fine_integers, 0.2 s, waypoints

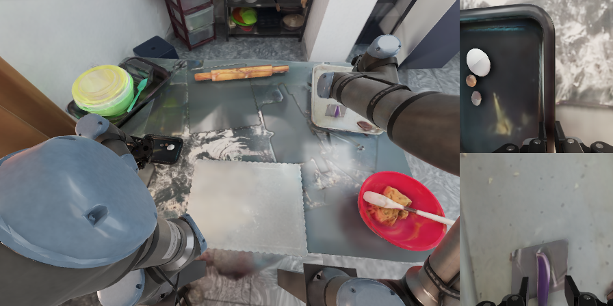R 726 -404 85, 24 -10 -97, -31 -95 2, 39. L 390 404 59, 17 -1 -99, -98 5 -17, 12. Camera 70 4 773, 47 9 -88, 9 -99 -5
72647,-40379,8530,30208,-4799,3892,3934,38965,40440,5925,-20787,21933,-1896,1183

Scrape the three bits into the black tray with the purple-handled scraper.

72639,-40375,8516,30207,-4799,3895,3908,38916,40751,5761,-20774,21959,-1928,11
